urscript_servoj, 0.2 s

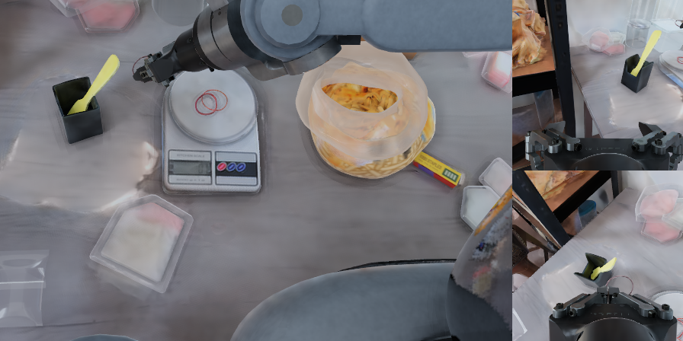R joints -141 -74 105 101 139 -27 40, 449 177 176, 26 46 -85, 68 -71 -18, 2. L joints 97 -70 -88 -114 -10 29 71, 300 446 108, 75 -32 -58, -38 -93 2, 103. Camera 6 195 853, 40 -22 -89, -8 -98 20
servoj([-2.4621, -1.2987, 1.8319, 1.7682, 2.4207, -0.4690, 0.6980]) # right
rq_move(250) # right
servoj([1.6871, -1.2180, -1.5338, -1.9864, -0.1674, 0.5037, 1.2436]) # left
rq_move(0) # left

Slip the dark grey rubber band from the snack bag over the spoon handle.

servoj([-2.4640, -1.3002, 1.8303, 1.7621, 2.4181, -0.4724, 0.6947]) # right
rq_move(255) # right
